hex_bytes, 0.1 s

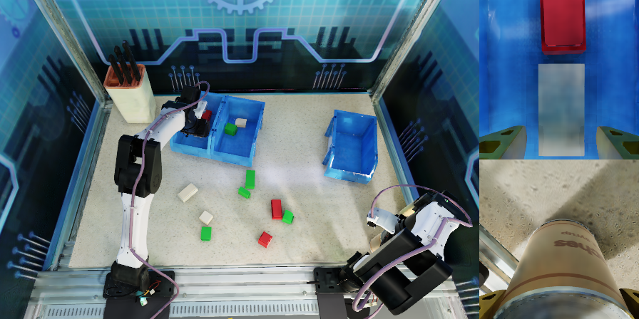R 450 850 224, -2 100 -1, 59 2 81, 68. L -153 871 649, 10 91 40, 97 0 -23, 43. Camera 918, 0 86 51, 100 -1 0

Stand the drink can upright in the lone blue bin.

8097E6812822815800B9382A81A7667FF7EA8008CA
